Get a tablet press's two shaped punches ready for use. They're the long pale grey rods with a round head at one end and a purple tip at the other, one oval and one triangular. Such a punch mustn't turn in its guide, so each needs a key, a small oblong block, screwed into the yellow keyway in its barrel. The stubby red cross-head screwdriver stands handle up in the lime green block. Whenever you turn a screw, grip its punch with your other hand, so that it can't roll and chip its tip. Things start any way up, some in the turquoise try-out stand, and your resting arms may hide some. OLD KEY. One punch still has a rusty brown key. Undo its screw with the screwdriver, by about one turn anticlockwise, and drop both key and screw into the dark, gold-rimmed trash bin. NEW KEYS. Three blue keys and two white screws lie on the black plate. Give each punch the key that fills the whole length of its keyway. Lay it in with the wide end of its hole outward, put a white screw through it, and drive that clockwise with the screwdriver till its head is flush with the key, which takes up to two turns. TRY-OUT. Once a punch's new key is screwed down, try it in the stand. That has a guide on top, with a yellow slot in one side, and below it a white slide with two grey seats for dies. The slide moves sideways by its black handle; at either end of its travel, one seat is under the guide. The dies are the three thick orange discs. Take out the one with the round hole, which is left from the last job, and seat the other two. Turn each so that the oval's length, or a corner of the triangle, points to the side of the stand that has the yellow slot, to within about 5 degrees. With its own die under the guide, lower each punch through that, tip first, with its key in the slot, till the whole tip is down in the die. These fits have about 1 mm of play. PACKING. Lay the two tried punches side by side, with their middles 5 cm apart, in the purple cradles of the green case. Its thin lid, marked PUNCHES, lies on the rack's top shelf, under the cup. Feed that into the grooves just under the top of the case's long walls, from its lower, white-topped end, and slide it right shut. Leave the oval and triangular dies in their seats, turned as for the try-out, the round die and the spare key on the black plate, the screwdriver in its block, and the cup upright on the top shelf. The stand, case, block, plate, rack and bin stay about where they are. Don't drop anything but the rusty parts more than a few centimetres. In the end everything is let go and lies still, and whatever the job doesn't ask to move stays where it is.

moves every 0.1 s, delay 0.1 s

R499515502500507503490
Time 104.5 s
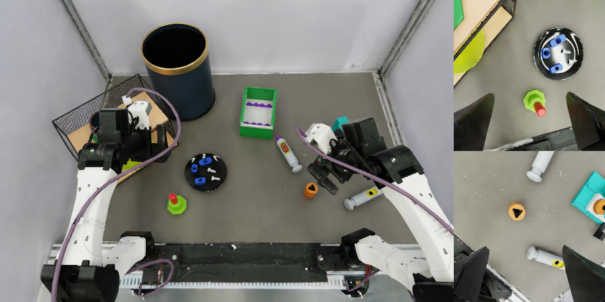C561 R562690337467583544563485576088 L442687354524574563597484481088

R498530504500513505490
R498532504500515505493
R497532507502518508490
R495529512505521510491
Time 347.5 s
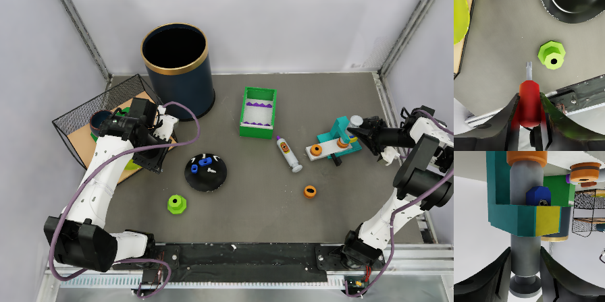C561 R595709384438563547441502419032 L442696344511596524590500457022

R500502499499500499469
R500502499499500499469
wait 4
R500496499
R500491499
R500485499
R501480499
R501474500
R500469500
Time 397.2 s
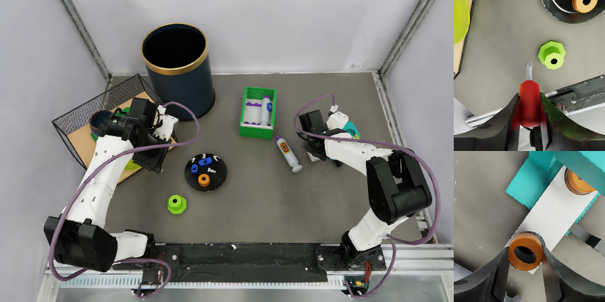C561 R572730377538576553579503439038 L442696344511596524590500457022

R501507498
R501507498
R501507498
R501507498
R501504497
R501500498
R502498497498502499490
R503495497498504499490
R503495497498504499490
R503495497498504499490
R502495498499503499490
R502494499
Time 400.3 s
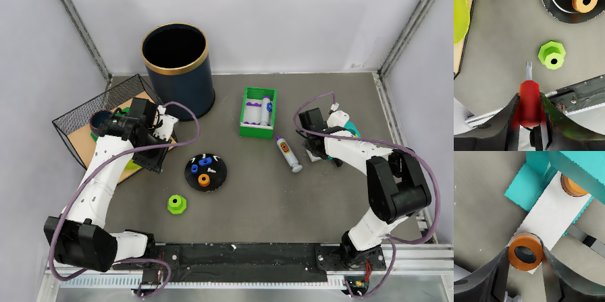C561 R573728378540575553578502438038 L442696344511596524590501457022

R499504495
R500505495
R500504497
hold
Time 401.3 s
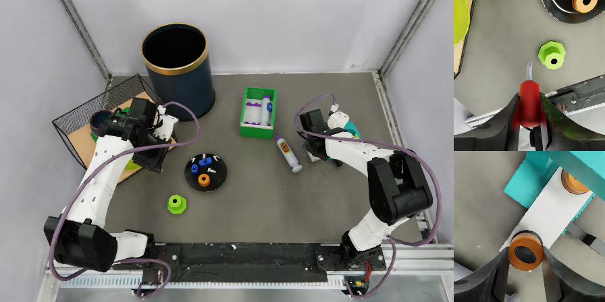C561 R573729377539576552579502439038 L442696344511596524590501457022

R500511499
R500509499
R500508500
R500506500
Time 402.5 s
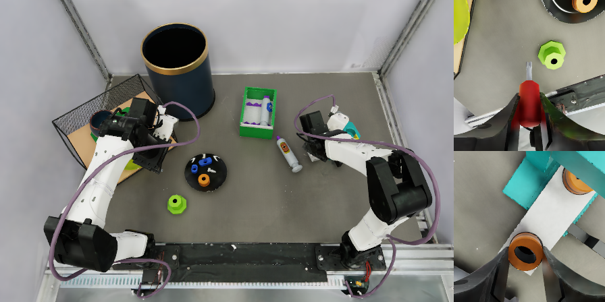C561 R573731377539576553579502439038 L442696344511596524590501457022

hold
R499501499
R499502499
R499502499
R499501499
R499501499
R499501499
R499501499
R499501499
R499501499
R499501499499500500515
R499501499499500500515
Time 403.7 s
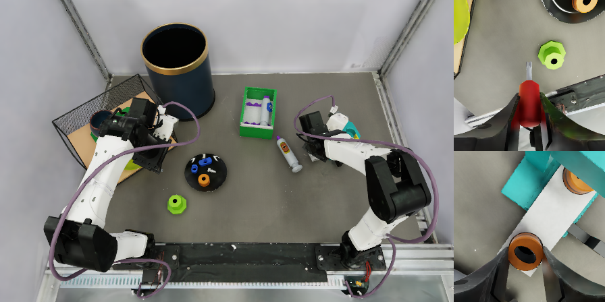C561 R573731377539575553579502439038 L442696344511596524590501457022

R500501499499500500514
R502501496
R502501496
R501501496
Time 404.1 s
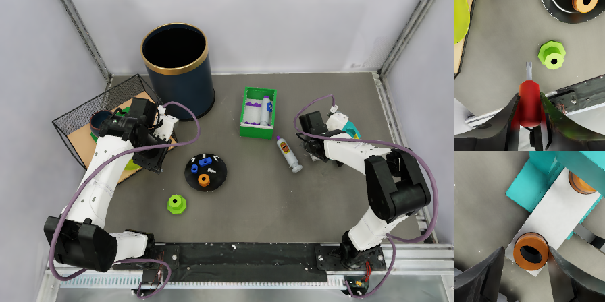C561 R573731378539575554579504439051 L442696344511596524590501457022

R501501496
R501501496
R502501496
R502501496
R502501496
R501501497
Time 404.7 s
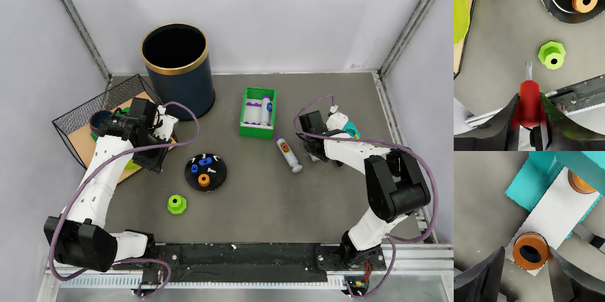C561 R573731378539575553579503439051 L442696344511596524590501457022

R501501497
R501501497
R501501498
R501501498
R501501498
R501501498
R501501498
R501501498
R501501498
R501501498
R501501498
R500484496499498500500
R498468494498496500500
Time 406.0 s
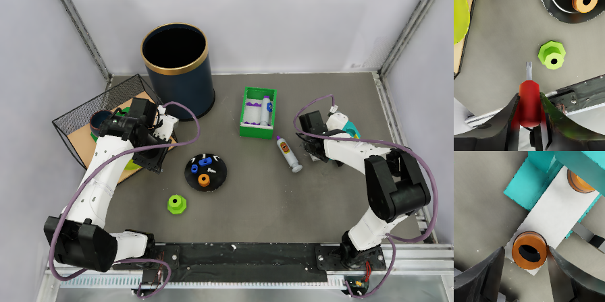C561 R573731377539576552579502439051 L442696344511596524590501457022

R495460489496488501500
R490452493498480502500
R492449495501474503494
R492450498504471504494
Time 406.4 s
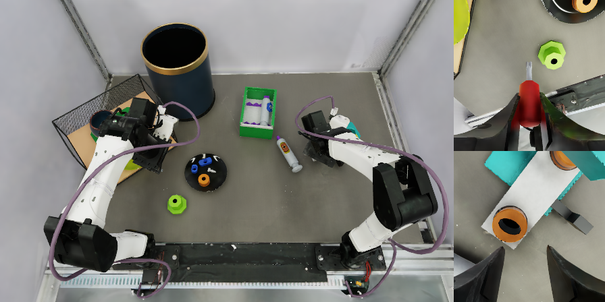C561 R573726367534583544586493449050 L442696344511596524590501457022

R497453500506469505492
R502458499507468505500
R507466498507467505494
R510471498508465504500
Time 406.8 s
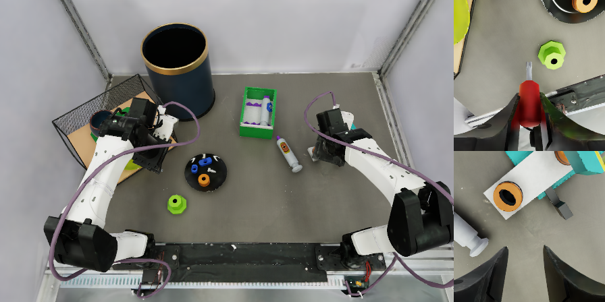C561 R576717360518586547596496471042 L442696344511596524590501457022

R513478504511464504494
R515482510514463504500
R516492520517463503493
R515496530520465502495
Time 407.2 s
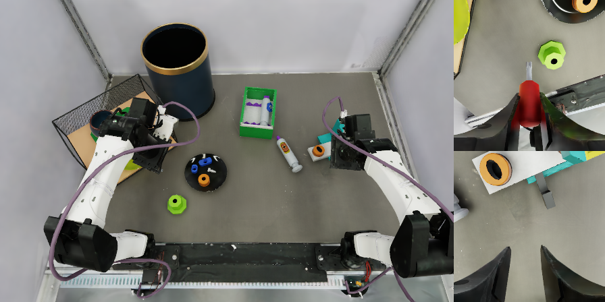C561 R583717353501589546600502496035 L442696344511596524590501457022

R509495537523469501500
R505493542524475500500
R502492544524481499500
R501492543523485498500
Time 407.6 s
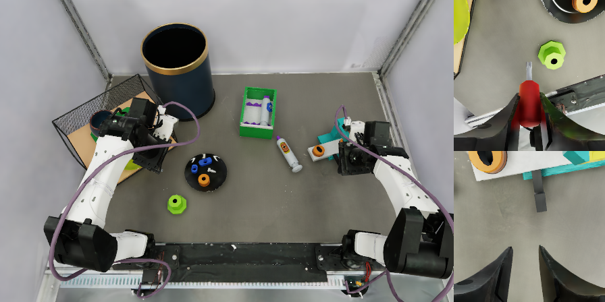C561 R587723354487587548599506515032 L442696344511596524590501457022

R503491541522489498500
R504488540521491498500
R505486539521493498500
R505486538521493497500
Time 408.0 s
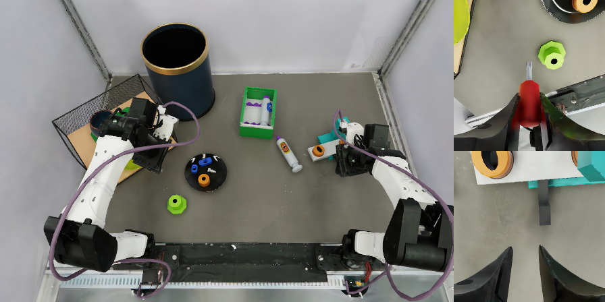C561 R587727356483585549597507522032 L442696344511596524590501457022

R505486537520493497500
R505486536519494497500
R505483536519495497500
R504481534519495497500
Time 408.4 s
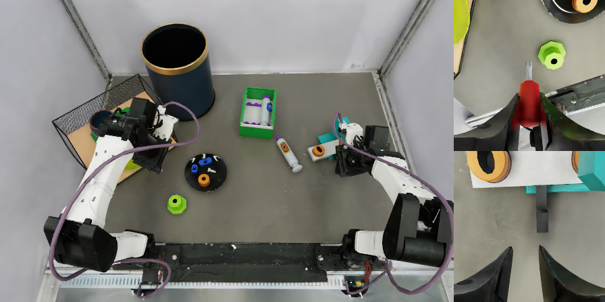C561 R587729357482584550597506525032 L442696344511596524590501457022

R503480533518496498500
R503479533518496498500
R504479532518496498500
R504479532517497497500
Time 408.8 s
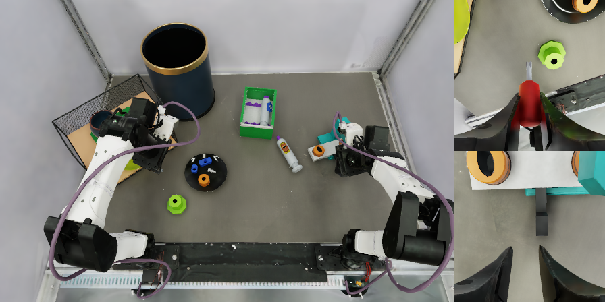C561 R587729358481584551596506526032 L442696344511596524590501457022

R504480530516497497500
R503482526514498497500
R503483523513499498500
R503485519510499498500
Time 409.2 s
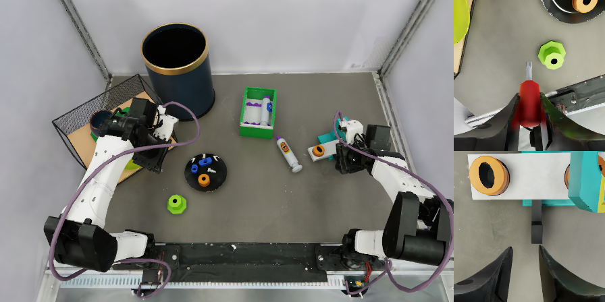C561 R588727362481579558596503528032 L442696344511596524590501457022

R502488515508500499500
R501492510505500499500
R501495506
R501496503
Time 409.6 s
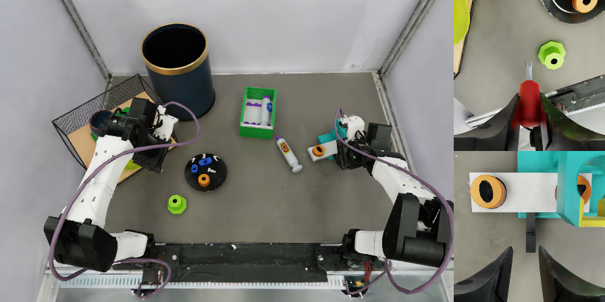C561 R588725365481576562596500529032 L442696344511596524590501457022

R501498501
hold
hold
hold
hold
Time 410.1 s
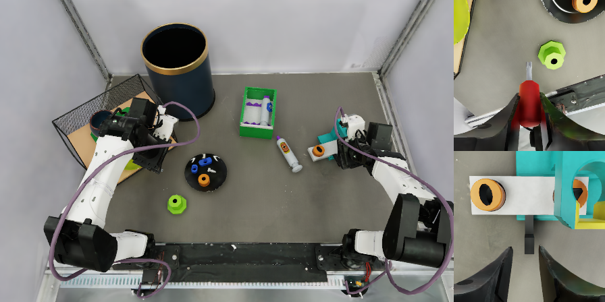C561 R588724366481576563596500529032 L442696344511596524590501457022

hold
R501506499
R502511500
R502514500
R501515499
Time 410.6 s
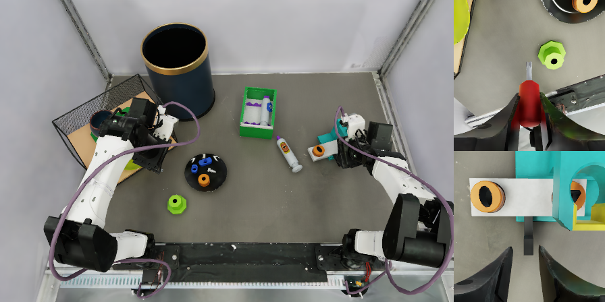C561 R588724367482575564596499529032 L442696344511596524590501457022

R501518497
R500520495497500501500
R500523493496500501500
R500526492496500501500
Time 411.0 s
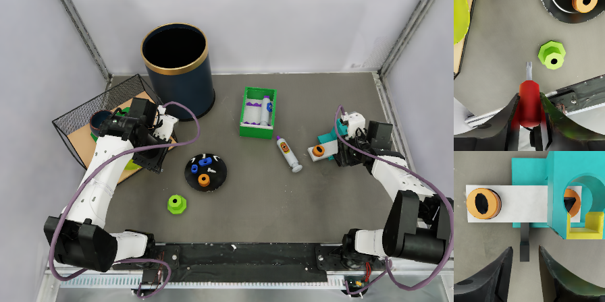C561 R589725368482574565596498528032 L442696344511596524590501457022

R500526491496500501500
R499522491496500501500
R499518491496500501500
R498516491497500501500
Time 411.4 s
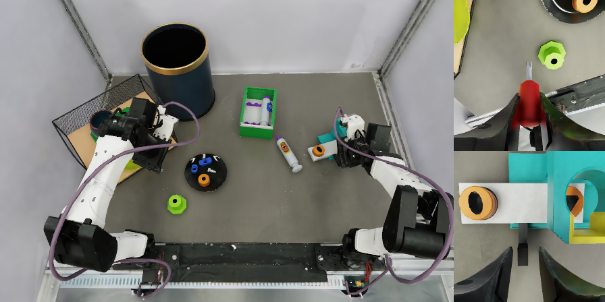C561 R589727368482574565596498528032 L442696344511596524590501457022

R498516491496500501500
R498516490496500501500
R498516490495499501500
R498515490496499501500
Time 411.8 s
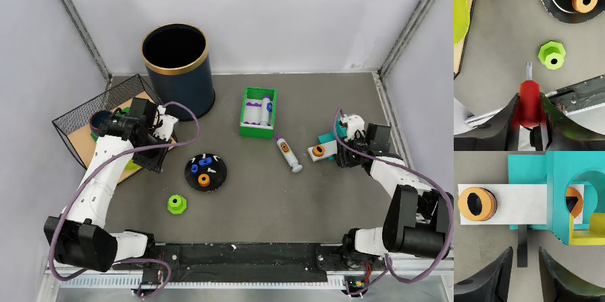C561 R589729368482575564596499528032 L442696344511596524590501457022

R498510493497500501500
R499504497
hold
R500498502
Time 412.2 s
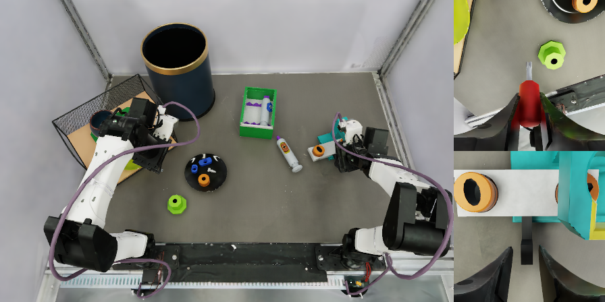C561 R589732366482576562596500528032 L442696344511596524590501457022

R500498501
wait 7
R500499501500500500468
R500499501500500500468
R500499501500500500479
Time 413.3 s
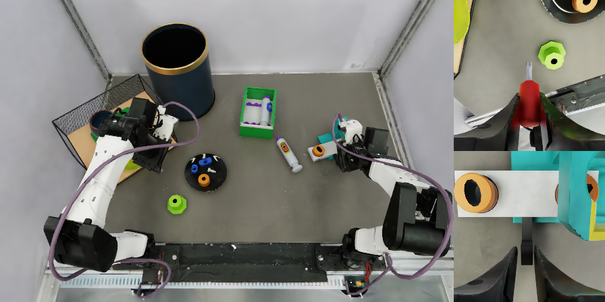C561 R589731366482576562596500528012 L442696344511596524590501457022

R500499501500500500488
R500499501500500500488
R500499501500500500488
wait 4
R513499505
R525499508
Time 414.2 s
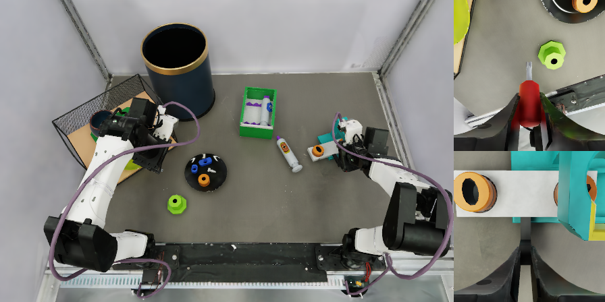C561 R589731366481576562596500529012 L442696344511596524590501457022

R536498512
R540498513
R537499512
R532498510
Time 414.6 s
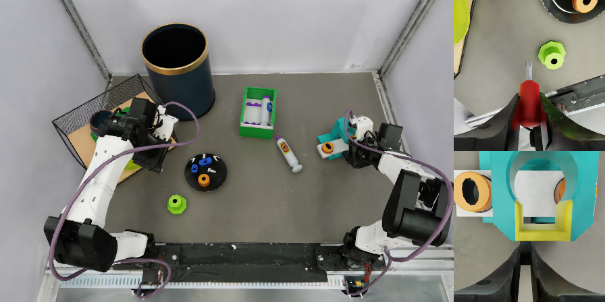C561 R601731370482576562596500528012 L442696344511596524590501457022

R526498508
R516499505
R514499505
R512499504
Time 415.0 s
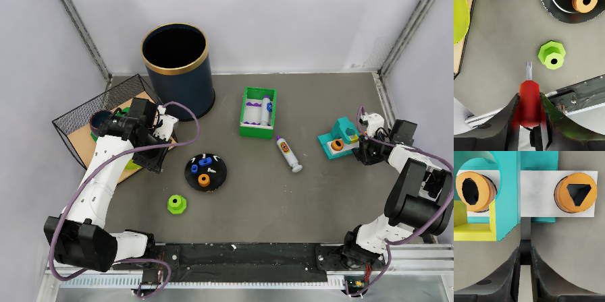C561 R607731371482576562596500528012 L442696344511596524590501457022

R514499504
R513499504
R509499503
R508499503501499499490
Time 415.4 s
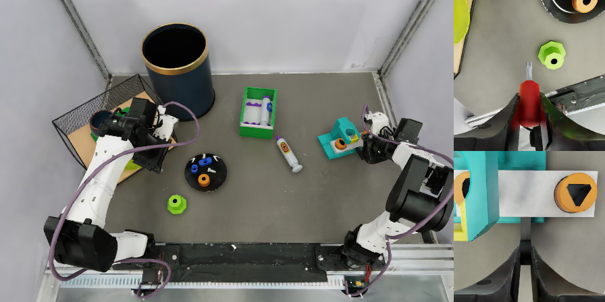C561 R611731373482576562596500528012 L442696344511596524590501457022

R508499503
R510499503
R510499503
R508499502
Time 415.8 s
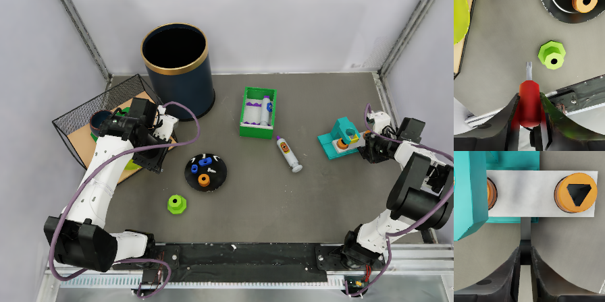C561 R613731373482576562596500528012 L442696344511596524590501457022

R505499502
R504499502
R504499502
R504499502
R504499502
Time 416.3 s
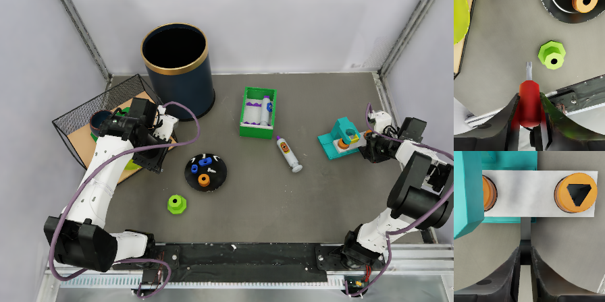C561 R613731373481576562596500529012 L442696344511596524590501457022

R504499501
R503499501
R503499501
R503499501
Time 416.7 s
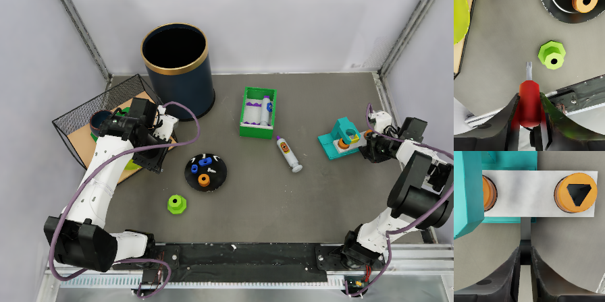C561 R613731373481576562595500530012 L442696344511596524590501457022

R503499501
R503499501
R503499501
R502499501
R502499501
R502499501
R502499501
R502499501
R502499501500501500524
R502499501500501500524
R502499501500501500522
R494502498
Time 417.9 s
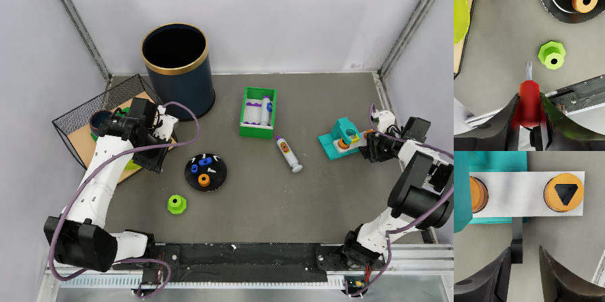C561 R616730374483575564596498527035 L442696344511596524590501457022

R491504498
R492504497
R494503497
R494503497
R494503497
R494503497
R495503497
R496503497
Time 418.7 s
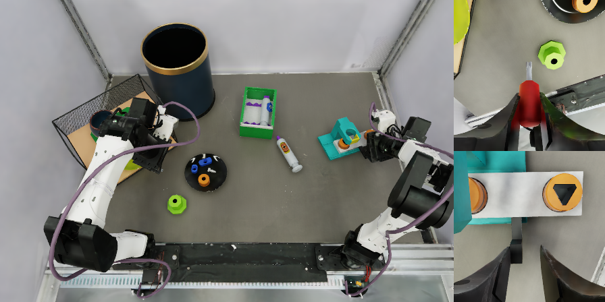C561 R615730374483575563596498528035 L442696344511596524590501457022

R497503497
R498502498
R498502498
R499501499
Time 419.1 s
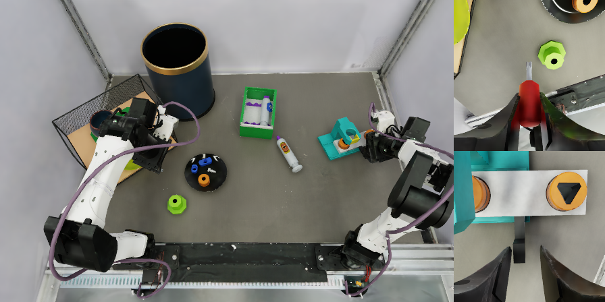C561 R615731373482576563596499528035 L442696344511596524590501457022

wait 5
R498484500
R497467499
R491445499500497498500
R485426501501496496500
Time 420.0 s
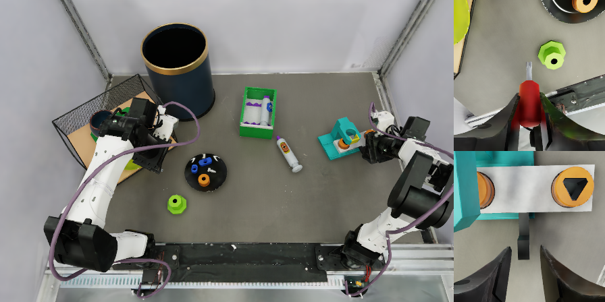C561 R614727373481578560596502528035 L442696344511596524590501457022

R473419498501493494500
R464424492498493493500
R451440487495493492500
R444452485495494491500
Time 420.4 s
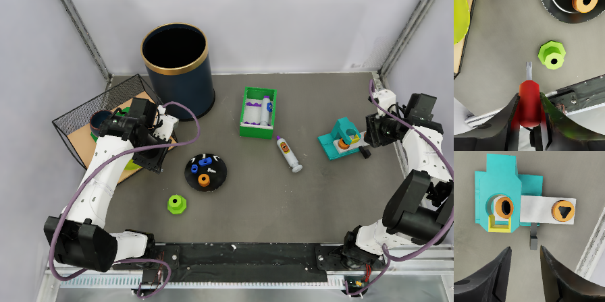C561 R600701375479577561592493540035 L442696344511596524590501457022

R446471485496497490500
R454485487499500490500
R464493491501503490500
R479497495502505492500
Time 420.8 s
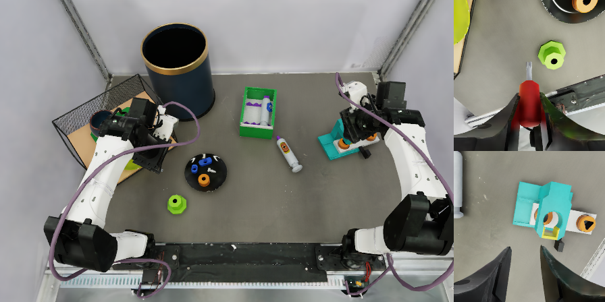C561 R583695373480579558587488547035 L442696344511596524590501457022

R480507497504506492505
R479513499506506491505
R471516501508505491500
R478509504509505493500
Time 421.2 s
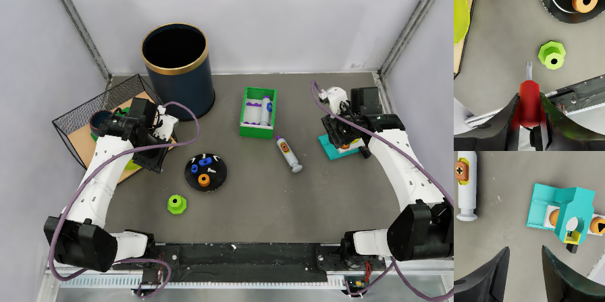C561 R572701370484582556586483549040 L442696344511596524590501457022

R481509508511506494500
R483512509512508493500
R476518508513507493500
R480514508512506494500
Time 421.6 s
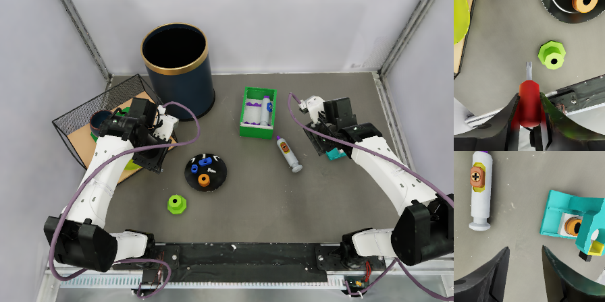C561 R563707369489580559584476549040 L442696344511596524590501457022

R483517510512507495500
R484520510513508495500
R480526508513508495500
R483522507512507496500
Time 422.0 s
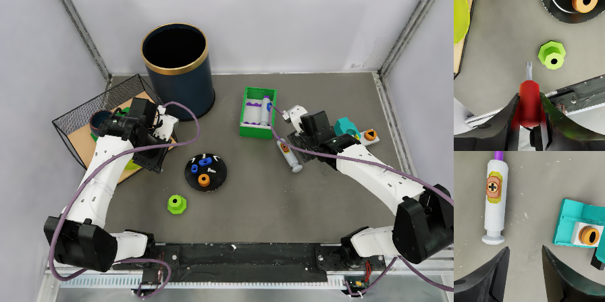C561 R555715368493577563583469547040 L442696344511596524590501457022

R487517509512508497500
R492511510513508498500
R493511508513507498500
R495511506511506498500
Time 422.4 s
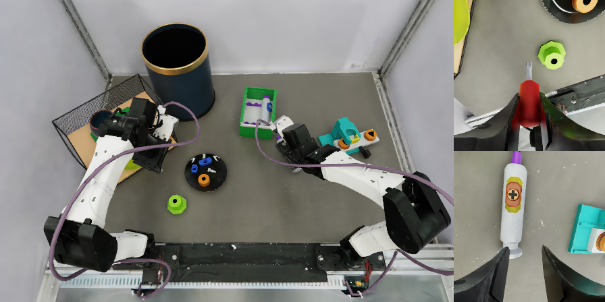C561 R549722367497574567582464544040 L442696344511596524590501457022

R497508507510506498500
R498504507509506499500
R499502507509506499500
R500503505508506499500
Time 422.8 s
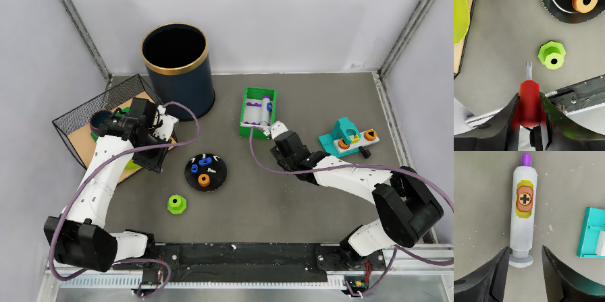C561 R547726367499571570582461541040 L442696344511596524590501457022

R501504504507505498500
R501505503507505498500
R502503503506505498500
R503500504506504499500
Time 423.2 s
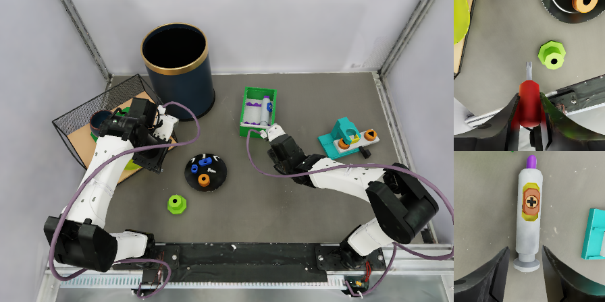C561 R545728367500570572582459540040 L442696344511596524590501457022

R505498505505504499500
R506497505505504499500
R506497504505504499500
R507497504505504499500
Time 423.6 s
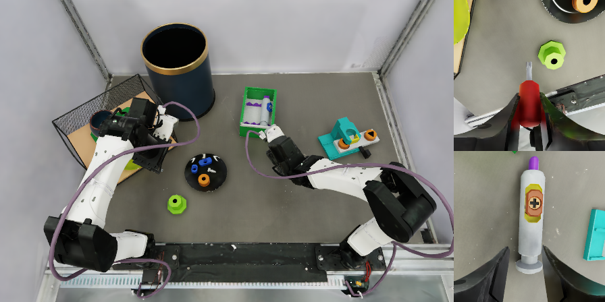C561 R545728368501569573582458538040 L442696344511596524590501457022

R506498503504503499500
R504498502503502500500
R502497502
R501498501
